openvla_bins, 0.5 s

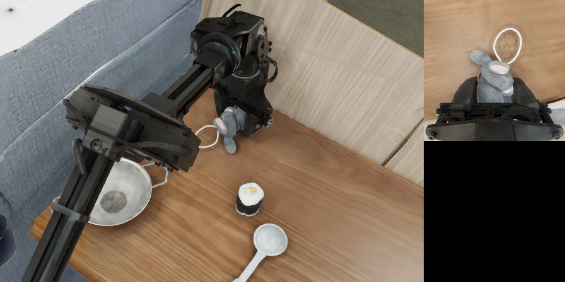R 38 -32 803, 0 61 79, -72 -55 42, 43. Camera 641, 0 -60 -80

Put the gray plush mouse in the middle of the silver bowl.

128 127 127 128 128 128 98
